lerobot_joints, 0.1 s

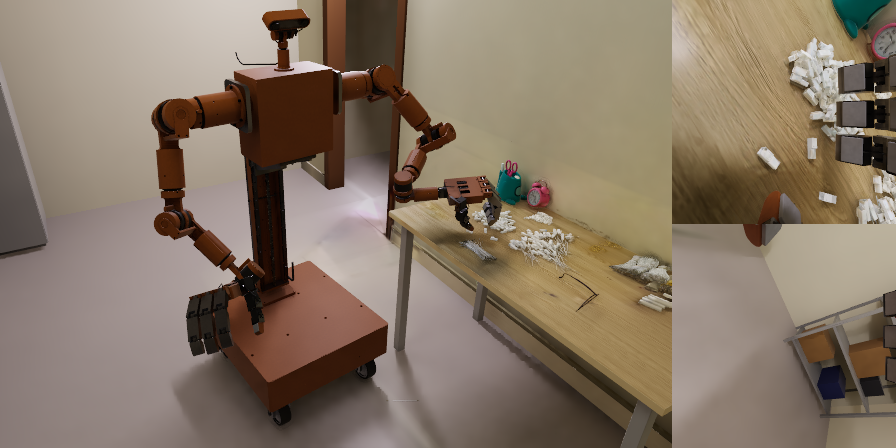R joints 109 -80 -140 -44 -98 93 150, 505 -447 17, 58 15 -80, -16 98 7, 114, tips -129 -30 147, -226 -162 111, -205 -196 107, -176 -221 95. L joints -115 -56 -20 95 53 -114 89, 468 551 46, -8 5 -100, -20 98 7, 69, tips -134 56 132, -162 132 128, -139 161 124, -112 186 115. Torso joints 584. Base. Camera 1590 -905 987, -72 51 -47, 58 81 0
{"right_j1.pos": 109.1, "right_j2.pos": -79.7, "right_j3.pos": -140.0, "right_j4.pos": -44.3, "right_j5.pos": -97.9, "right_j6.pos": 93.4, "right_j7.pos": 150.5, "right_grip.pos": 100, "right_thumb_x.pos": -128.8, "right_thumb_y.pos": -29.7, "right_thumb_z.pos": 147.4, "right_index_x.pos": -226.1, "right_index_y.pos": -162.1, "right_index_z.pos": 111.4, "right_middle_x.pos": -205.2, "right_middle_y.pos": -195.8, "right_middle_z.pos": 106.8, "right_ring_x.pos": -176.5, "right_ring_y.pos": -221.2, "right_ring_z.pos": 94.8, "left_j1.pos": -115.2, "left_j2.pos": -55.9, "left_j3.pos": -20.1, "left_j4.pos": 94.7, "left_j5.pos": 52.6, "left_j6.pos": -113.8, "left_j7.pos": 89.2, "left_grip.pos": 57, "left_thumb_x.pos": -133.8, "left_thumb_y.pos": 55.6, "left_thumb_z.pos": 131.8, "left_index_x.pos": -162.1, "left_index_y.pos": 132.5, "left_index_z.pos": 128.0, "left_middle_x.pos": -138.8, "left_middle_y.pos": 161.1, "left_middle_z.pos": 124.1, "left_ring_x.pos": -112.3, "left_ring_y.pos": 185.6, "left_ring_z.pos": 115.3, "t1.pos": 584.1, "forward.pos": 0.0, "left.pos": 0.0, "turn_left.pos": 0.0}

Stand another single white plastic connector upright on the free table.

{"right_j1.pos": 109.1, "right_j2.pos": -79.7, "right_j3.pos": -140.0, "right_j4.pos": -44.3, "right_j5.pos": -97.9, "right_j6.pos": 93.4, "right_j7.pos": 150.5, "right_grip.pos": 100, "right_thumb_x.pos": -128.9, "right_thumb_y.pos": -29.8, "right_thumb_z.pos": 147.3, "right_index_x.pos": -225.5, "right_index_y.pos": -161.8, "right_index_z.pos": 111.9, "right_middle_x.pos": -205.0, "right_middle_y.pos": -195.7, "right_middle_z.pos": 107.1, "right_ring_x.pos": -176.3, "right_ring_y.pos": -221.1, "right_ring_z.pos": 94.9, "left_j1.pos": -115.2, "left_j2.pos": -55.7, "left_j3.pos": -20.1, "left_j4.pos": 94.7, "left_j5.pos": 52.5, "left_j6.pos": -113.8, "left_j7.pos": 89.1, "left_grip.pos": 17, "left_thumb_x.pos": -134.6, "left_thumb_y.pos": 65.2, "left_thumb_z.pos": 123.4, "left_index_x.pos": -118.4, "left_index_y.pos": 90.6, "left_index_z.pos": 118.4, "left_middle_x.pos": -95.2, "left_middle_y.pos": 116.7, "left_middle_z.pos": 116.3, "left_ring_x.pos": -71.1, "left_ring_y.pos": 140.4, "left_ring_z.pos": 106.1, "t1.pos": 584.1, "forward.pos": 0.0, "left.pos": 0.0, "turn_left.pos": 0.0}
